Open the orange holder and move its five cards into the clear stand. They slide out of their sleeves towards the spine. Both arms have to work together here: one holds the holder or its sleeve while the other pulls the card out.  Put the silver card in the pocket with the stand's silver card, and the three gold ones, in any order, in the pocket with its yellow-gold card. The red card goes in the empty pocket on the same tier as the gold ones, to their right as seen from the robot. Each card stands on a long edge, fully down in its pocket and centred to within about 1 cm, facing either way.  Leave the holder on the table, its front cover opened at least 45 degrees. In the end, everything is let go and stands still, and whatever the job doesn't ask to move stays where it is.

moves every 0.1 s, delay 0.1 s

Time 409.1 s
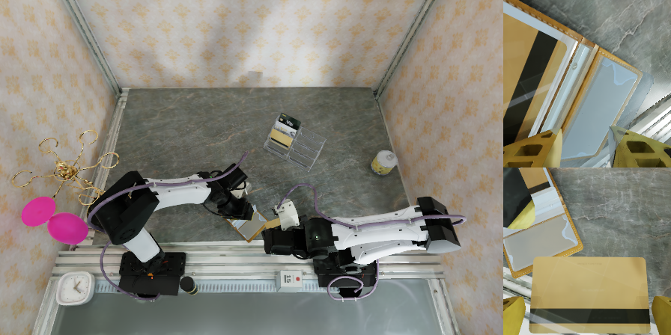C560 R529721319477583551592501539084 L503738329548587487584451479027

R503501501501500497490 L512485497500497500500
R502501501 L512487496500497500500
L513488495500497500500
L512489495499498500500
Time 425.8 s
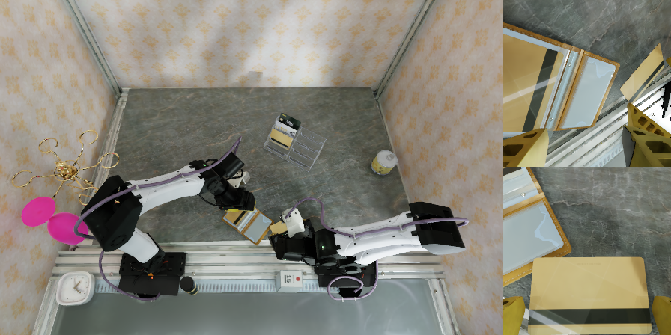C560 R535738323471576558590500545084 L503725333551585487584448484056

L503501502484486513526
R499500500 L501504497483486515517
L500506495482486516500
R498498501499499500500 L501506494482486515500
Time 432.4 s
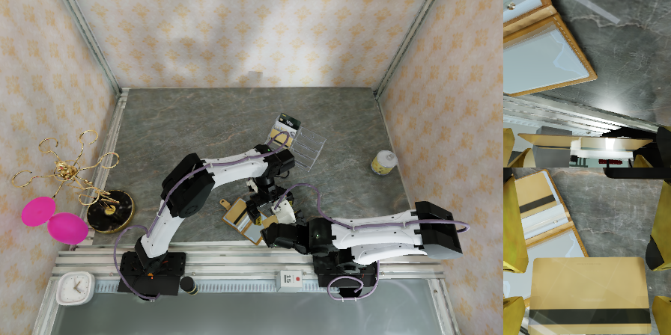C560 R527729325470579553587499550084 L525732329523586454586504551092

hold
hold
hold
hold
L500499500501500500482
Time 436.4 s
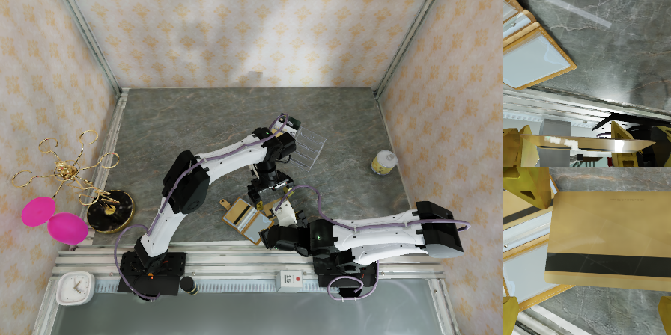C560 R527728323468578554587501550093 L527720340525589461590494543084

R509502502501502497500 L483497534524512508490
R508501504502501497500 L480500531524512510490
R506500504502501497500 L482496531526513509490
R501499505503499498500 L483495531526513509490
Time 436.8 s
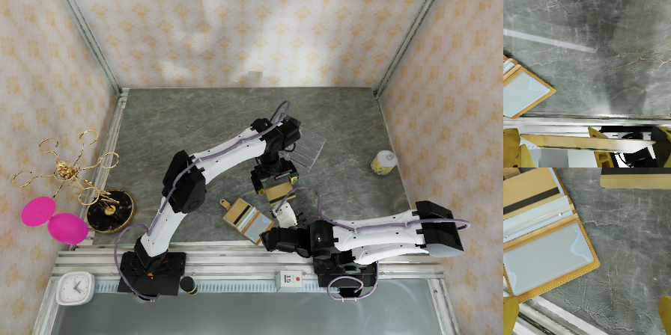C560 R528729322469579552587501550093 L528716349525595479593483531084

R497498506503497499500 L485492532528513508490
R491497508503494500500 L490486534530514505490
R485497509503491501500 L493483535531514503490
R477496510503487502500 L494478538532514502490
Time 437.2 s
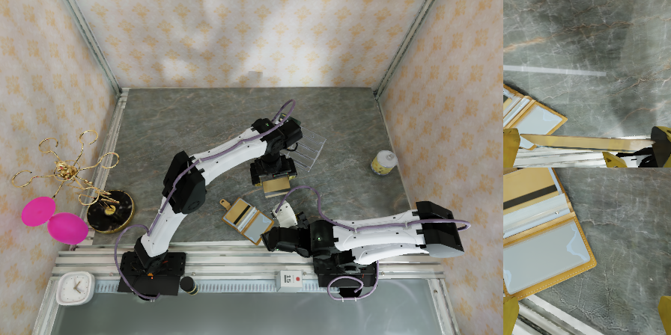C560 R528729323469580552586499552093 L526716356518598495597483515084

R471496509503484504500 L493476539533514502490
R466496509503481504500 L493477541533514502490
R462497510503479504500 L494479542533514502490
R458495511503478504500 L495480546532513502490
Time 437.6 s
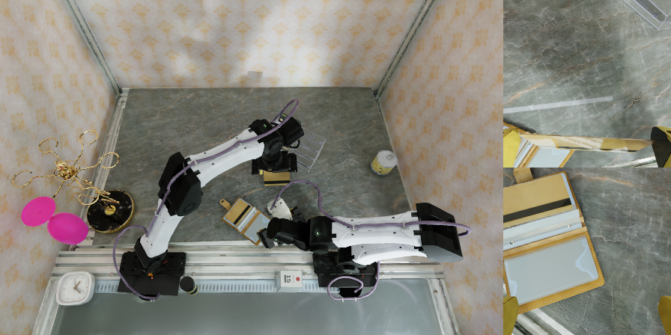C560 R523730326463579549578499562093 L527713365520597517598481494084

R456493511503478505500 L497481549532512501490
R456490509503480507500 L498481553531511501490
R456486509503482508500 L498480555530509500490
R457483509503486509500 L497478560529508500490
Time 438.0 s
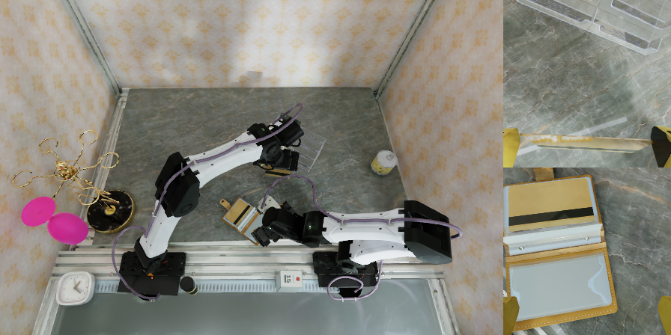C560 R518733328459580543569497572093 L529714372523592531596484477084

R459482510504489510500 L497480562528507500490
R462484510504491510500 L498483562527507500490
R465487510503492509500 L500489561526506501490
R467488511503494509500 L501496559524505502490
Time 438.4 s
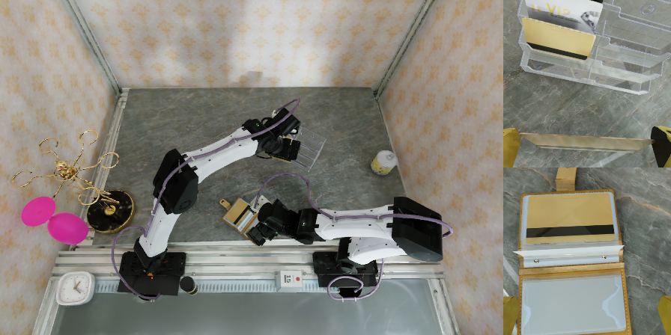C560 R512734329454580539563498578093 L531709386531583546592486463084

R468488510503495509500 L501503555522504503490
R470487509504495509500 L500506550519503504490
R473485509504496509500 L497501538515500503490
R474485509503496509500 L497496535514499502490
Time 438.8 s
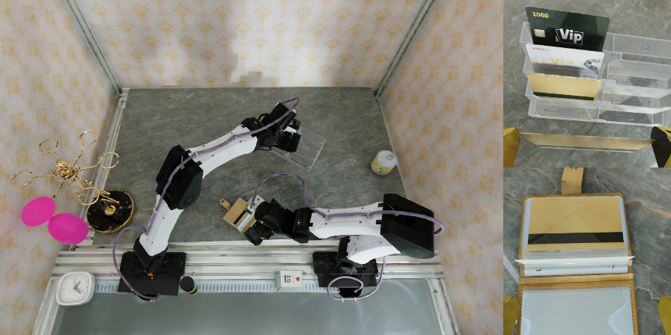C560 R510736330453580538561498579093 L534711397535576554588492454084

R475486509503497509500 L497492534513498501490
R476487508503497508500 L498492535513498500490
R477487508503497508500 L496494534512497500490
R478487508503497508500 L494496531511497500490
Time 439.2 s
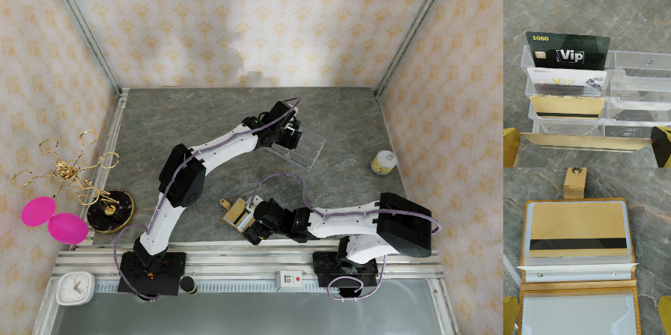C560 R509736330452579538561499579093 L535710402537573557587495450084

R478487508503497507500 L495496528510497500490
R479488507503497507500 L496494528510497500490
R479488507503497507500 L497494528510497500490
R479487507503497507500 L496495526509497500490
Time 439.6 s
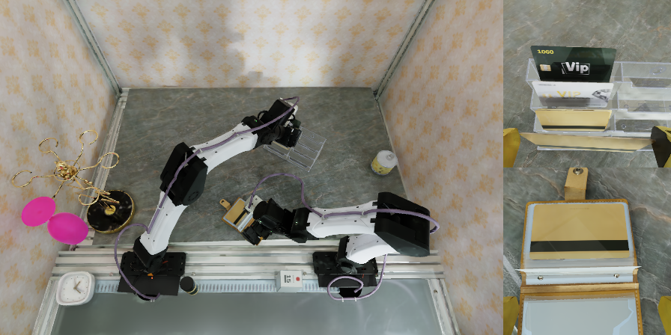C560 R508736330452579538561499580093 L536711406538571559586497448084

R479487507503497507500 L494496522508496500490
R480487507503497507500 L493496520507495500490
R480487507503497507500 L493495518507495500490
R480487507502497507500 L493496518506495500490
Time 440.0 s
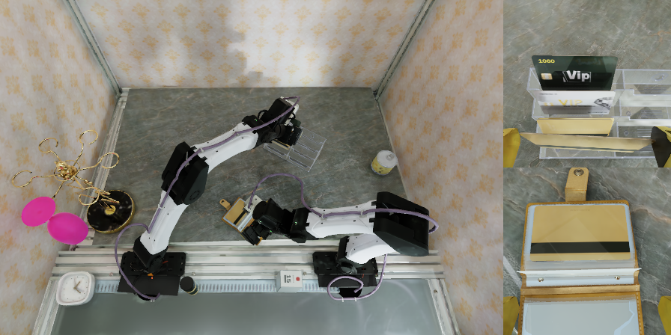C560 R507736330451579538560499580093 L536711407539570560585498448084

R482487506502498506500 L493496518506495500490
R486489505502499505500 L493497516506495500490
R492493502501499503500 L493497512505496500490
R498499500 L496498507503497500490
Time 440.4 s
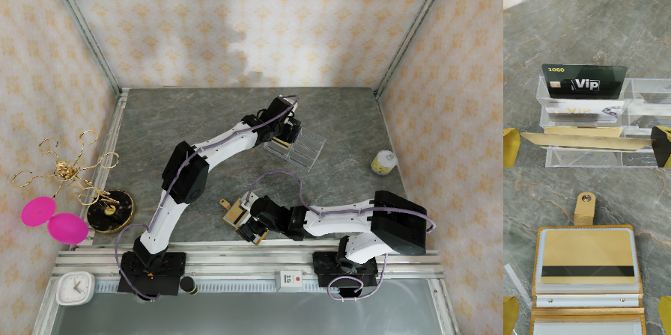C560 R503733332446575538559501581093 L535710410538567564586499450084

L498501502
L499504498
L499504497
L500505497
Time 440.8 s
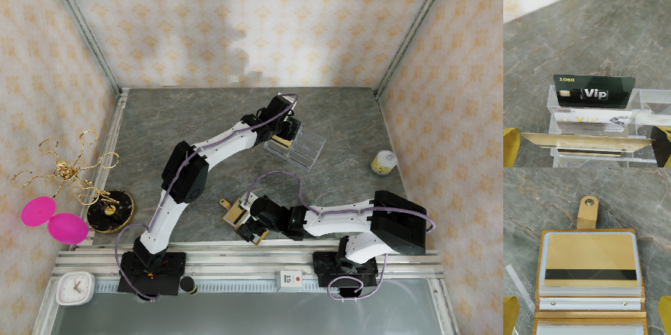C560 R502733332446575538558501581093 L534708412536565567588501452084

L500504497
L500505497
L500504497
L500504497
L500503498
L500502498
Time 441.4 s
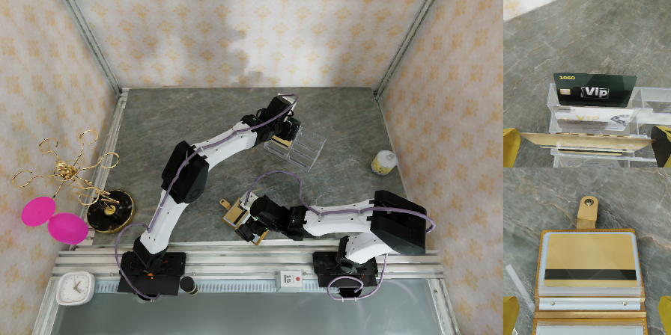C560 R502733332446575538558501581093 L534709412536566566588501452084

L501501498
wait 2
L501505498
L502510498
L502509499
L503507501
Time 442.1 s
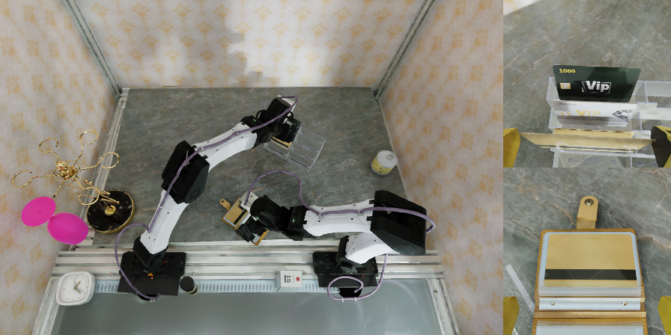C560 R502733332446575538558501581093 L533712411535567565588502452084

L504506502
L505507501
L504509501
L505509502
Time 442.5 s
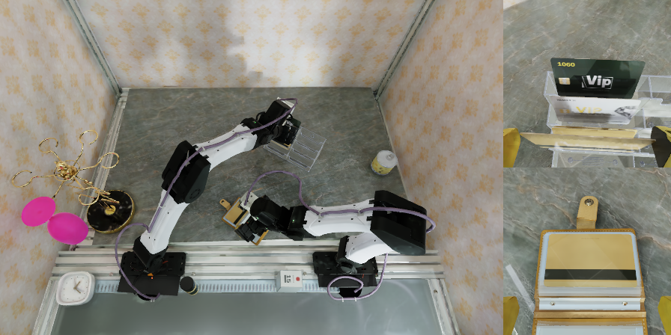C560 R502733332446575538558501581093 L533714411535567565588502452084

L505509502
L505506502
L505504501
L504501501
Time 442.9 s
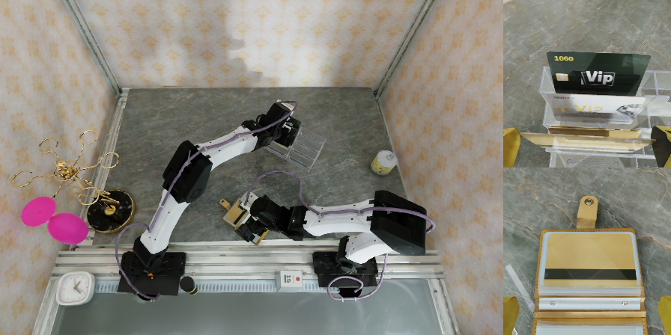C560 R502733332446575538558501581093 L533717411535567565588502452084

L504499501
L504500500
L504500500
L504500500
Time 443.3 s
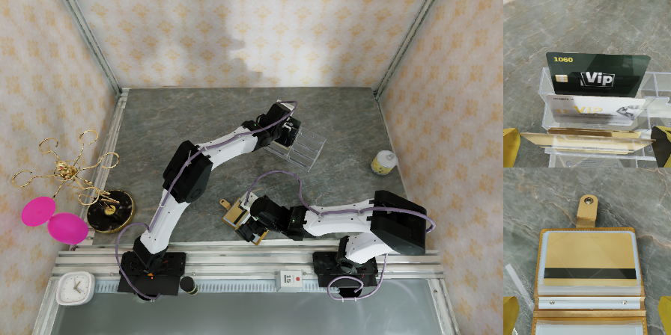C560 R503733332446575538558501581093 L534716412535567566588501452084

L503501500
L502501499
hold
hold
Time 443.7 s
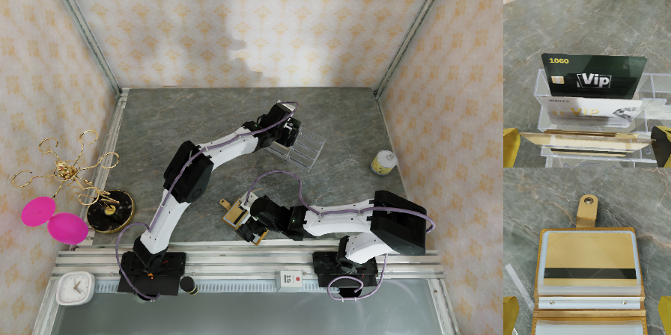C560 R503733332446575538558501581093 L535717411536566566587501451084

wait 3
L500501500
L500504499
L501506498
L501508498
L501507498
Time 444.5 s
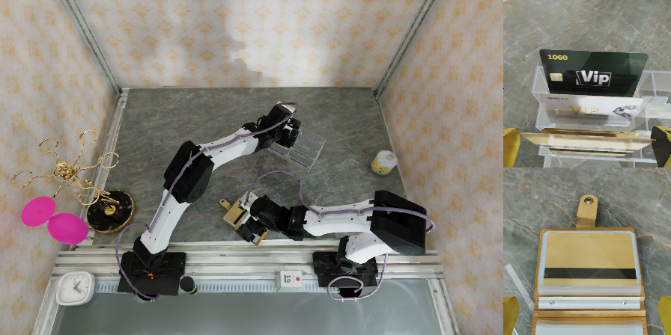C560 R503733332446575538558501581093 L535718411536567566588501452084

L501507499
L500509499
L500509500
L500510500
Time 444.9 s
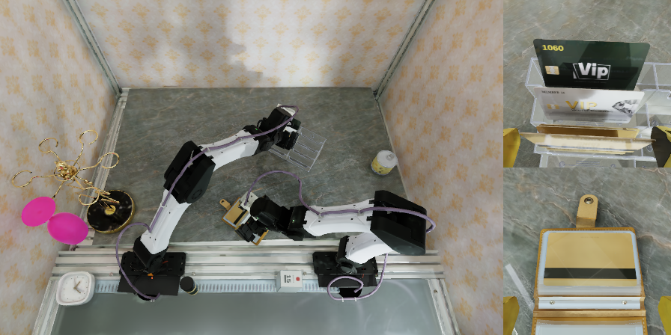C560 R503733332446575538558501581093 L535720410536566566588501452084

L500510500
L500508500
L500504500
L501502501
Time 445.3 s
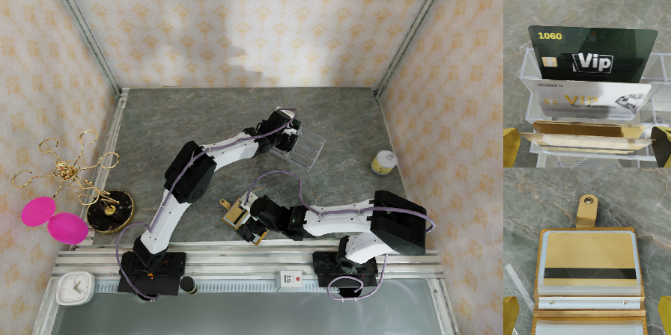C560 R503733332446575538558501581093 L534723410536567566588501452084

L501500501
hold
L500501500501500500514
L500501500501500500509
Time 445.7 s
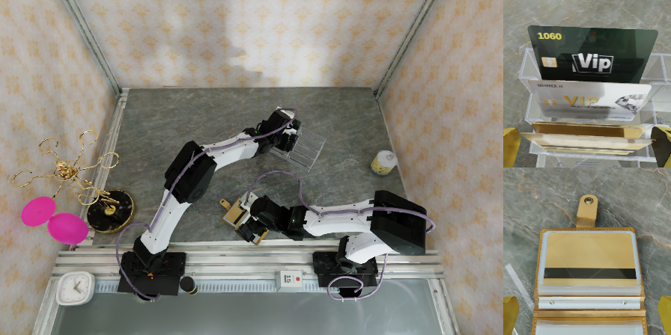C560 R503733332446575538558501581093 L534723410536566566588501452085

L500501500501500500507
hold
hold
hold
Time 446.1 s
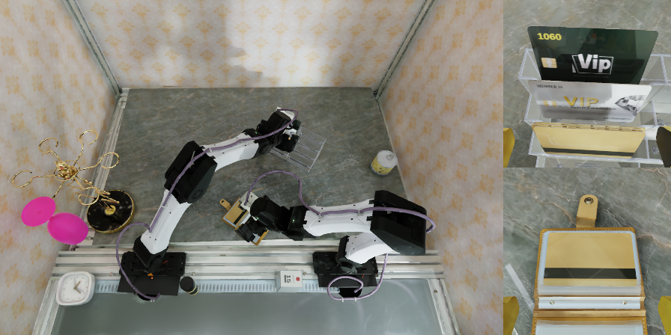C560 R503733332446575538558501581093 L535723410536565567588501452092

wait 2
L500498499
L499496499
L496482493
L493468488
L489461481
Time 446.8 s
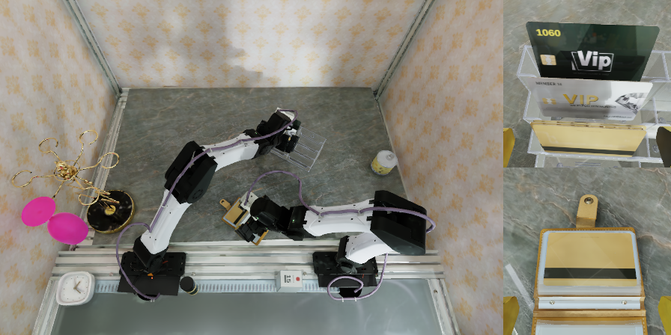C560 R503733332446575538558501581093 L534724410535566566588501452092

L484452476
L476452471497500496500
L469458469493500493500
L473469475492500494500
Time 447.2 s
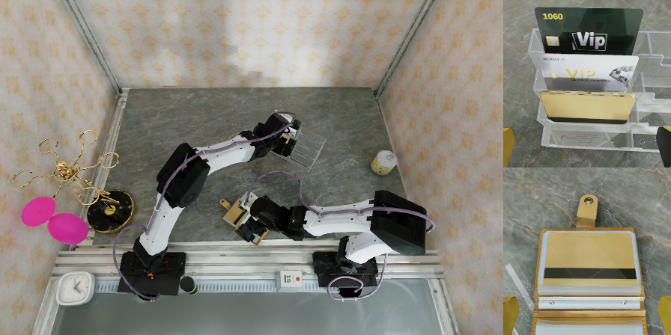C560 R503733332446575538558501581093 L530719403535568565587501451092

L473479472487501493500
L468483473483501491500
L466485473483501492500
L465481471481501490500
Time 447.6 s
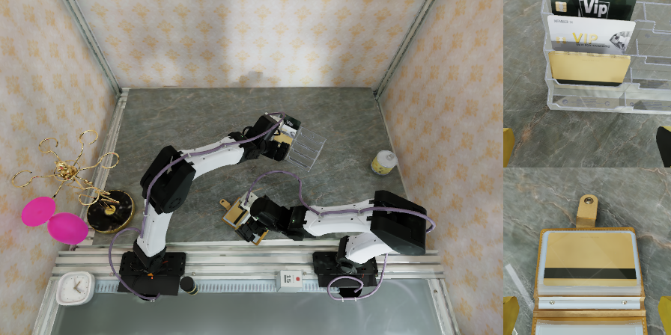C560 R503733332446575538558501581093 L523718395538573556587493451092

L467479468480502489500
L473481469482502490500
L471484466480502490500
L470486462479503490500
